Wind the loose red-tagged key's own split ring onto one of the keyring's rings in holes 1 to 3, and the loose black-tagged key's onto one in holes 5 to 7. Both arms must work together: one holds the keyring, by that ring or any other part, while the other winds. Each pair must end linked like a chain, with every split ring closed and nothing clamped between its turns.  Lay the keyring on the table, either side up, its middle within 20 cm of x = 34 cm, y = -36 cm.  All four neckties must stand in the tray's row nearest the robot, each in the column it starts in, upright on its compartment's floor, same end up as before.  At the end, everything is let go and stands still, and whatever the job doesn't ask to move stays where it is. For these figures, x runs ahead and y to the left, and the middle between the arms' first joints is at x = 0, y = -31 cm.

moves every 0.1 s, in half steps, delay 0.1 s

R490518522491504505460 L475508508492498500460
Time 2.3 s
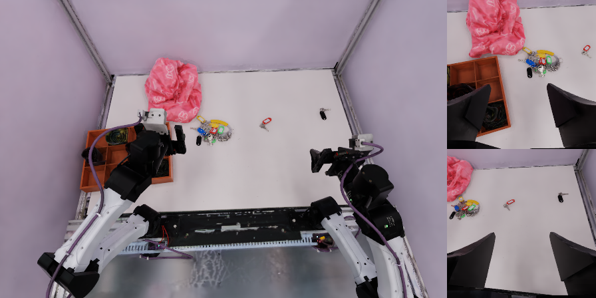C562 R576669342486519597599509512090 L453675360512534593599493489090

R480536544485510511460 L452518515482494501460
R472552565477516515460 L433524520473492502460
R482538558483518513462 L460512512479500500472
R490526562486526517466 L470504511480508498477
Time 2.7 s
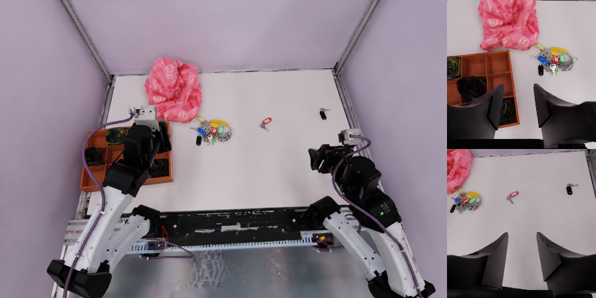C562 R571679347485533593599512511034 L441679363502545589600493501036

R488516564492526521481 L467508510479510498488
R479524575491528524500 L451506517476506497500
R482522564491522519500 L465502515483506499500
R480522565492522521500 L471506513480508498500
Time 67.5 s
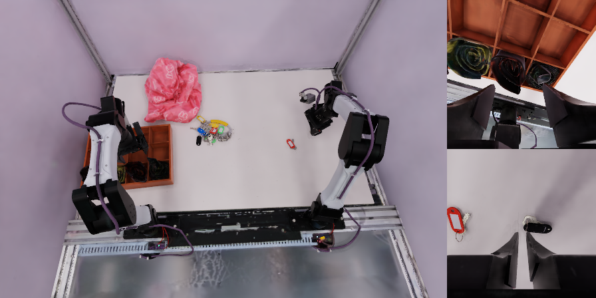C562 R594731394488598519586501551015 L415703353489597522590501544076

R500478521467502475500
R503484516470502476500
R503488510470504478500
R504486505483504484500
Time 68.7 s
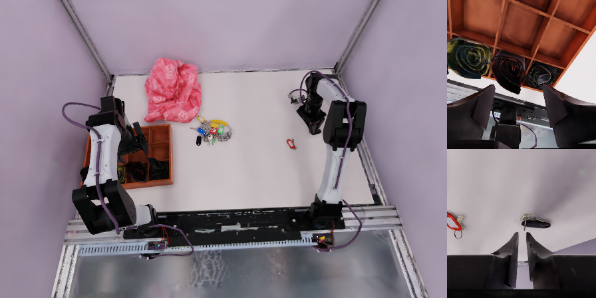C562 R594732395507599489586500551015 L415703353489597522590501544076

R496486520511500503500
R495488512509500501500
R498488507507500502500
R499490504
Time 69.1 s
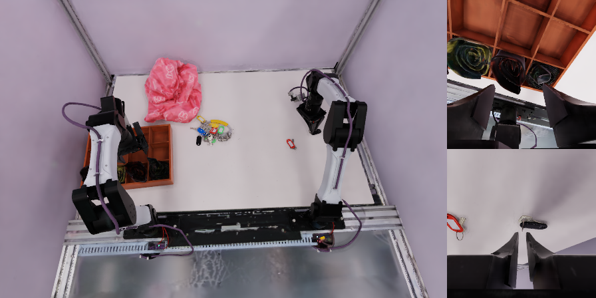C562 R593730397505600494586498551015 L415703353489597522590501544076

hold
R501504496
R501508496
R501508496
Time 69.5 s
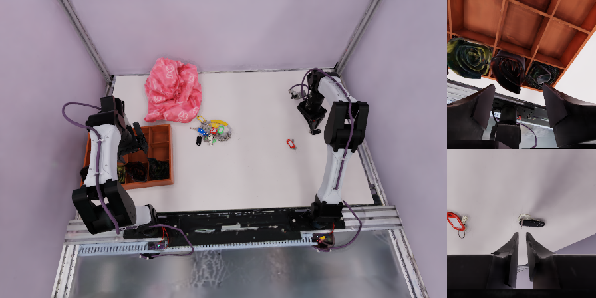C562 R593729398505600496586498551015 L415703353489597522590501544076

R501506496
R501506496
R501506496
R501506496
R501506496
R501506496
R501510496491504490500
R499516496487508483500
R499518498485510477500
R498522494482512476500
R498518488483508480500
R502512487489506485500
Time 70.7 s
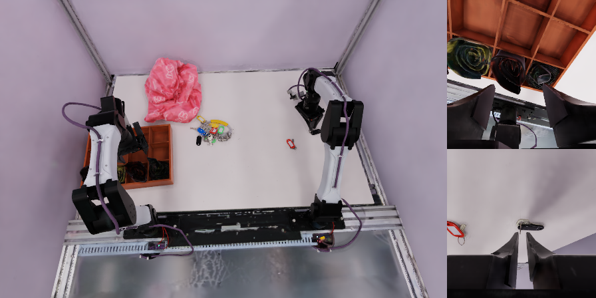C562 R593732399512599491588494547015 L415703353489597522590501544076

R507508488493504490500
R507508489493504492500
R505512490494502494500
R505514490494502494500
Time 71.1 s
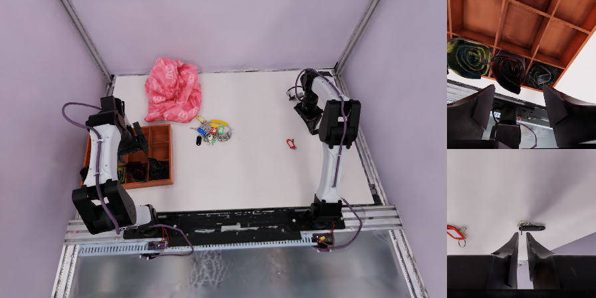C562 R593732399514599490588492546015 L415703353489597522590501544076

R505514490494502494500
R505514490494502494500
R505514490494502494500
R505514490494502495500
R505514490494502495500
R503514491494502495500
R502512493494502495500
R501508496
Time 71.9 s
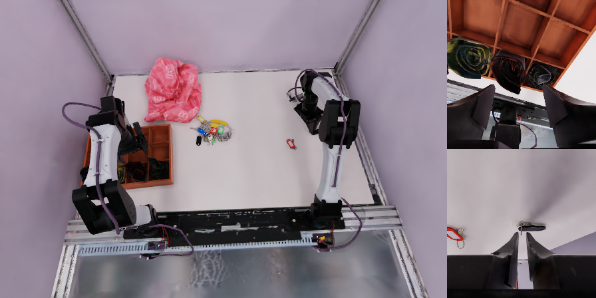C562 R594733398516598488589491546015 L415703353489597522590501544076

R499502496
R498496499
R498494499
R498494499
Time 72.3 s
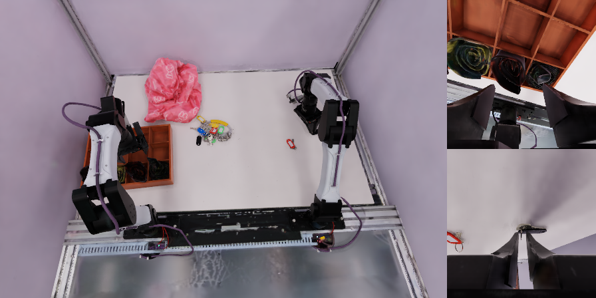C562 R594734397516598487589491545015 L415703353489597522590501544076

R498494499
R498494499
R499494498
R500494500
R500494500
R500494500
R501496502
R501496502
R499496502
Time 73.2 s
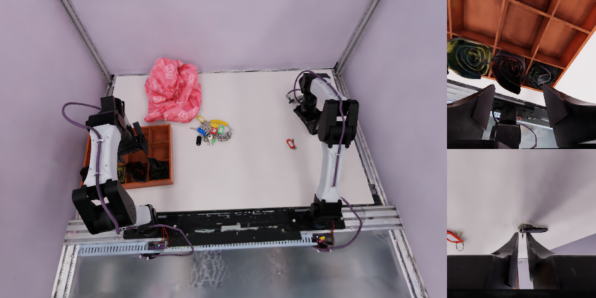C562 R594734397516598486589492546015 L415703353489597522590501544076

R499494502
R501492502
R501490502
R501488502
R501488502
R499490504
R499490504
R499490504
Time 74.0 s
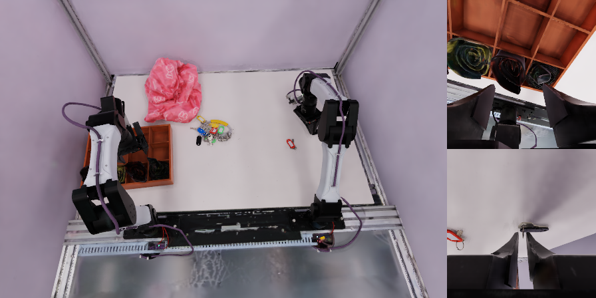C562 R594734396516598485589492546015 L415703353489597522590501544076

R499490504
R499490504
R499490504
R499490504
R499490504
R499494504
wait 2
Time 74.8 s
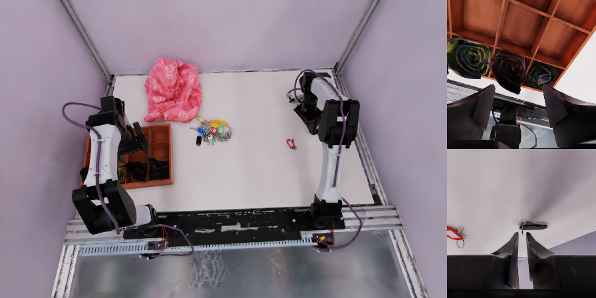C562 R594733397516598487589491545015 L415703353489597522590501544076

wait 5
R500504500
R499506498
R499508498
R499510498
R499510498
R499510498
R499510498
R499510498
R499510498
R499508498
R499508498
R499508498
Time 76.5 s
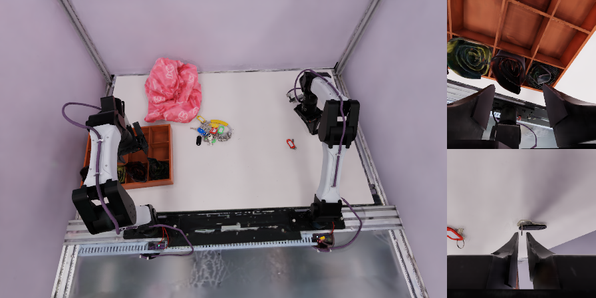C562 R594733397516598487589491545015 L415703353489597522590501544076

R500506500
R500504500
hold
hold
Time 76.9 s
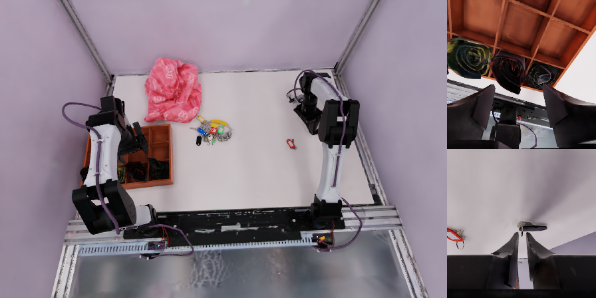C562 R594733397516598487589491545015 L415703353489597522590501544076

R499504498500500500494
R499506498500500500494
R499506498500500500495
hold
hold
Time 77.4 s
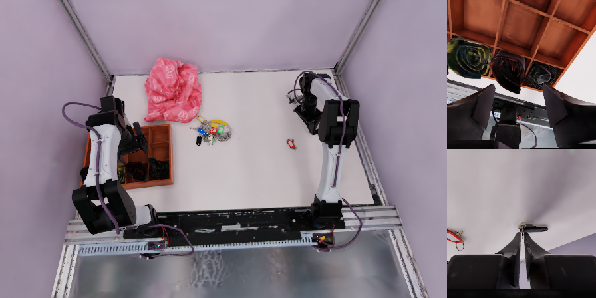C562 R594734397516598487589491545008 L415703353489597522590501544076

hold
hold
hold
R500498500500500500493
R500498500500500500493
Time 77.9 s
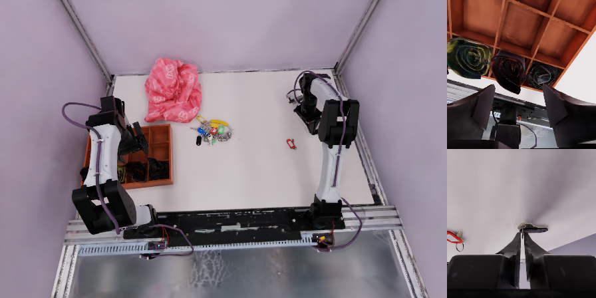C562 R594734397516598487589491545004 L415703353489597522590501544076

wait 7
R500494500
R500490500
R499482498504500493497
R499474498508500485497
R501462496517498474497
R503452497526500463497
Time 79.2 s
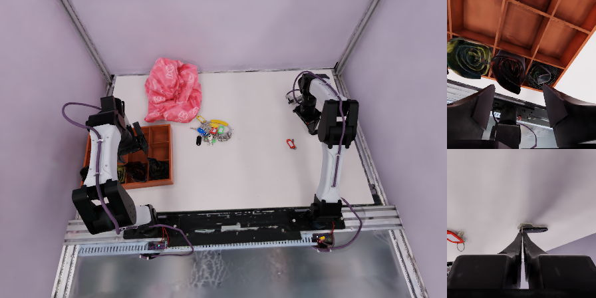C562 R592734395520597487588488547004 L415703353489597522590501544076

R509442503535500456497
R516438512542500454497
R521442513546500451497
R522446512546502451497
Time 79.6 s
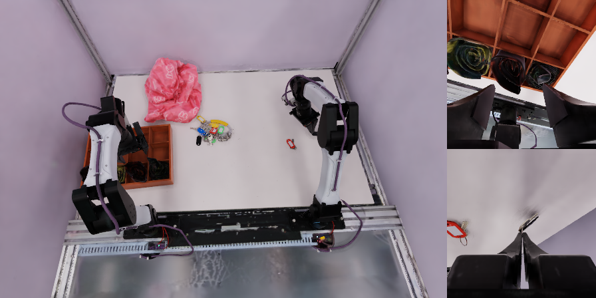C562 R591727392537593500582468548004 L415703353489597522590501544076

R521444514547502450497
R520442517549502449497
R520452519540502461497
R521462521531504472497
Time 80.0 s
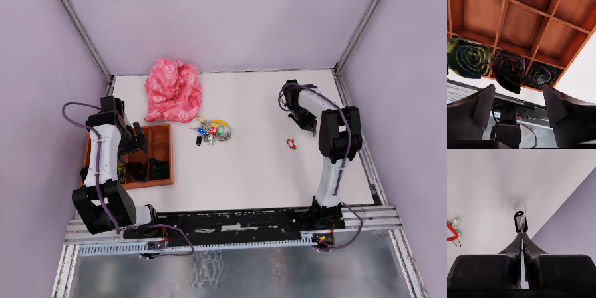C562 R591722391554583515572446544004 L415703353489597522590501544076

R520472523522506483497
R520480517517508488497
R516484512514506490497
R516484510512506492497
